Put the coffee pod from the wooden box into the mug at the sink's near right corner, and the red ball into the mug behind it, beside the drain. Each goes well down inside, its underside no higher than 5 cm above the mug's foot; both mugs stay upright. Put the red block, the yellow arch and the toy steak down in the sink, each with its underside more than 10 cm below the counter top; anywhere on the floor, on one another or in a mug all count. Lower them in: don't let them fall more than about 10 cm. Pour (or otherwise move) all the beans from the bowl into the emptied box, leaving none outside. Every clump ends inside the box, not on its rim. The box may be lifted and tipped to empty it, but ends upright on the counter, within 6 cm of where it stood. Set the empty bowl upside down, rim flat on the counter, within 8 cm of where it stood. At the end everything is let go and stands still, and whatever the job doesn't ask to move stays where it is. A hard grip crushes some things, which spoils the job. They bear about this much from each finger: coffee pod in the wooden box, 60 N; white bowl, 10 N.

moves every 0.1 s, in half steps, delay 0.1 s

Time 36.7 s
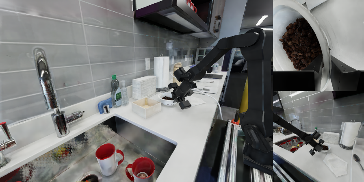C519 R561581418483582554527557422006

hold
hold
hold
hold
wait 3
R500500500500500500509
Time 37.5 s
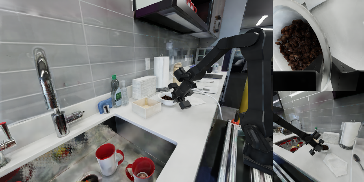C519 R561581418483582554527557422006

R500500500502500499509
hold
hold
hold
hold
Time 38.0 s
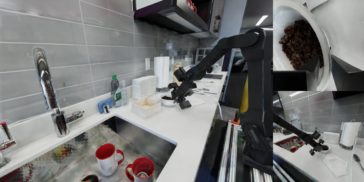C519 R561580418483582555527558423015

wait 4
R500500500500500500492
R500500500500500500492
hold
hold
hold
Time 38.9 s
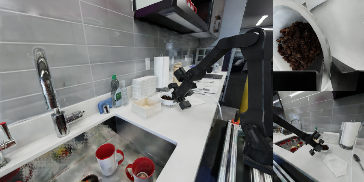C519 R561581418483582555527557423005

hold
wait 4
R502482499505486494500
R505466496509472487500
R501452496513458482500
R495446497517452479500
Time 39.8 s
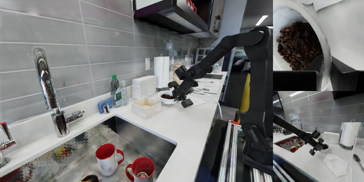C519 R562577418481581555539558429005

R488448501517452479500
R480450504517452479500
R473454506517452479500
R467458509517452479500
R458462512516450477500
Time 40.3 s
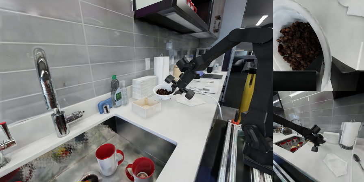C519 R558566418472578556571556457005

R452468514517450479500
R450470514517450479500
R448468515517452479500
R448468515517452479500
R448470515517452479500
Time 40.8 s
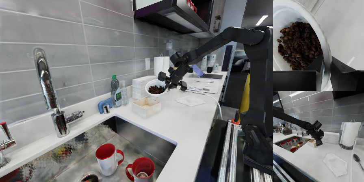C519 R546557422463577552591542503005

R448476513517450479500
R449482511516450477500
R445488505517452479500
R445494503517452479500
R454502501514462483500
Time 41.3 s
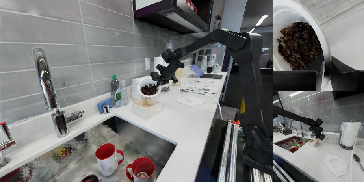C519 R533554425457579544586521546005

R465502500509472487500
R483502499505486494500
R494498500501494498500
hold
R498496501
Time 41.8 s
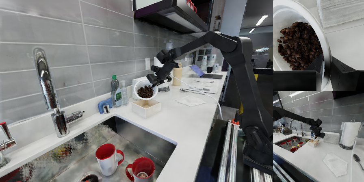C519 R527554425455580541578512561005

hold
hold
R499496498513500501500
R499494498525500499500
R498494494532500497500
R500492494534500496500
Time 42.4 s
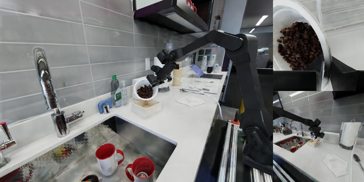C519 R527554424456575549578506562005

R502492491532500495500
R500492492530500496500
R500490492528502496500
R500492494526502497500
R500496492524500497500
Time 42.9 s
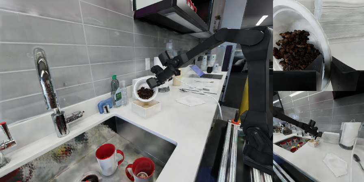C519 R527552422458561567578487561005

R500498492524500497500
R501498487522500498500
R501498487520500498500
R500498485518500499500
R498500486520500498500
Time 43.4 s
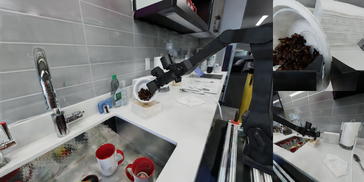C519 R527551420458549576577475558005

R500498485520500498500
R500498485520502496500
R499494484520502498500
R499494482522500498500
R501494481524500497500
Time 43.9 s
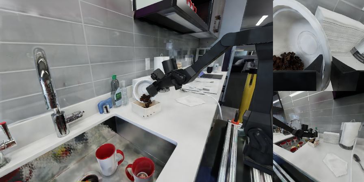C519 R526550416459534585577462552005

R501494481524500497500
R498496480524502497500
R498498480524502497500
R499500484520500496500
R502500487516500498500
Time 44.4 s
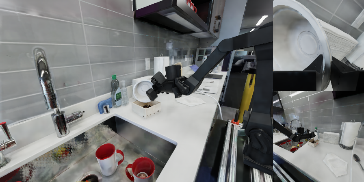C519 R525548411460516590576451543005

R502502493510500497500
R499502496
hold
hold
hold
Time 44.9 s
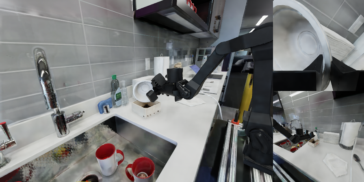C519 R525548410459511591575447540005

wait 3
R515476510508500485500
R531452522516500470500
R552446550529500450500
R565452569534500438500
R574478585537500433500
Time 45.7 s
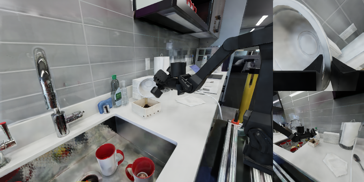C519 R533540417462509592559426532005

R575500593536498436500
R555546576536498436500
R537576556536500436500
R515580529526500453500
R509564516518500468500
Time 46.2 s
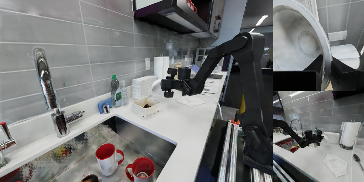C519 R547549435463503593508401506005

R499542504509498487500
R498534501
R500518500
R502506499
hold
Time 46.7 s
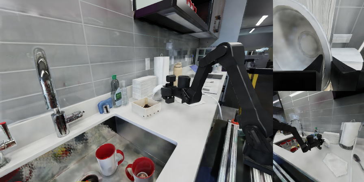C519 R547557436462501593499400501005

hold
R502504493493500498540
R502508485488500495540
R503510480483500492540
R507510481481500491540
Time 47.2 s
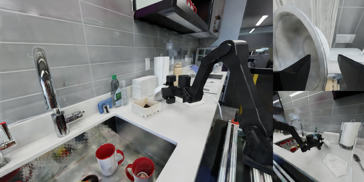C519 R547558434462507592497400506047

R507512481479500492531
R509516481476500490514
R508520483476500490500
R506524486476500490500
R504526491474500489500
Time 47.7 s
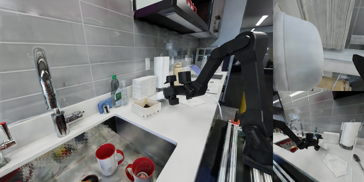C519 R549562429464528589489404526085

R502526493474500489500
R502536493476500490500
R502542491476500490500
R503542495479500492500
R503540495481500491500
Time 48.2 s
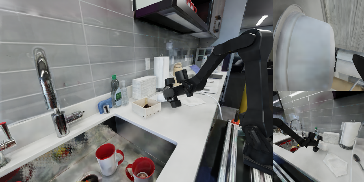C519 R550571427467549581481413545085

R501536498483500492500
R502530499486500494500
R506518486488500495500
R511508472491500496500
R516506462493500496500
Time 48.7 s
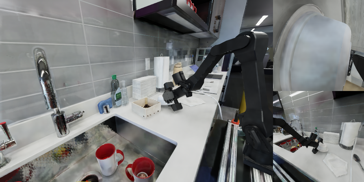C519 R551579424470561573476421557085

R518506460493500496500
R515504458491500496500
R518504460491500496500
R515504465493500498500
R513504467493500498500
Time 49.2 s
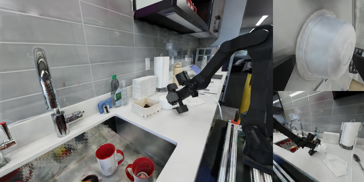C519 R555580414472567568474426562085

R507500481
R502500493
hold
hold
hold
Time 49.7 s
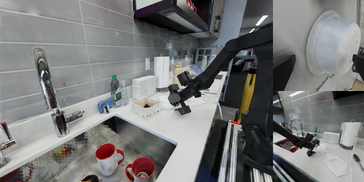C519 R557580411473569567473428564085

hold
R504472486
R511448474
R509412458493512512500
R502390449486522525500
R491374446478536540500
R483370449473544549500
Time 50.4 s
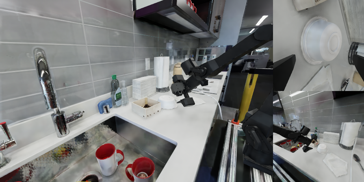C519 R557561403471570566489430570085

R479368450472548554500
R479368450472548556500
R479370448470548554500
R479370450470546554500
R483388457474542547500
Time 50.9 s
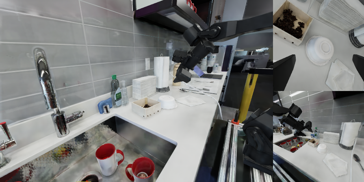C519 R552531392466571562543453577085

R485404463480534539500
R489440476486522525500
R496466487492514515500
R499490496497504505500
R499496498
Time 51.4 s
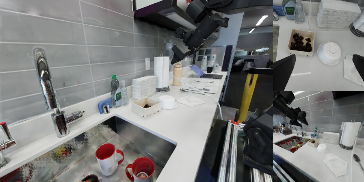C519 R549511384462570561572481567085

hold
hold
hold
hold
hold
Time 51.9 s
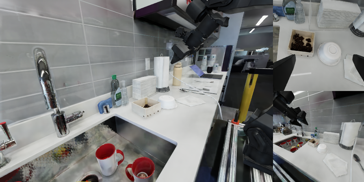C519 R549511384462570561572481566085

hold
hold
hold
hold
hold
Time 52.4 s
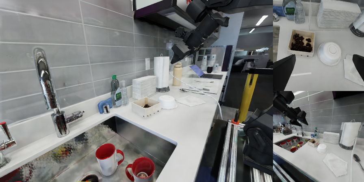C519 R549511384462570561572481567085

hold
hold
hold
hold
hold
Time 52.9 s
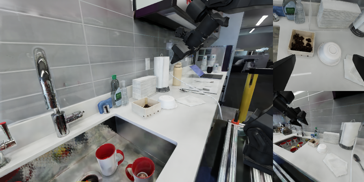C519 R549511384462570561572481567085

done
